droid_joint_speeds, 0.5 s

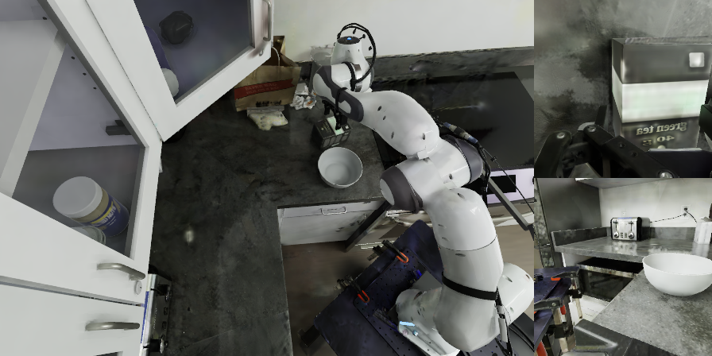R joints -8 51 -21 -62 16 103 -101, 682 -260 97, -13 5 -99, -94 31 14, 88. Camera 291 417 1031, 35 -30 -89, -64 -77 0

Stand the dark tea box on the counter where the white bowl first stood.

[0.00, 0.00, 0.00, 0.00, 0.00, 0.00, 0.00, 0.00]
